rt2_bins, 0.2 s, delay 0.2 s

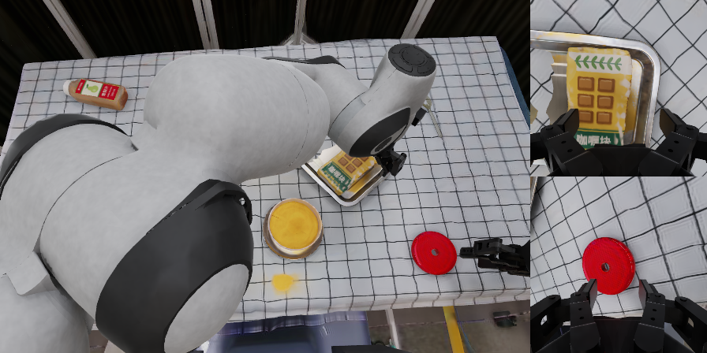R 252 -428 80, 16 39 -91, -33 -84 -42, 46. L 480 -236 69, -3 -7 -100, -71 -70 7, 85. Camera 158 4 779, 38 -1 -93, -3 -100 0

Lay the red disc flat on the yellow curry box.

0 128 128 128 128 128 128 116 115 120 130 123 133 135 0
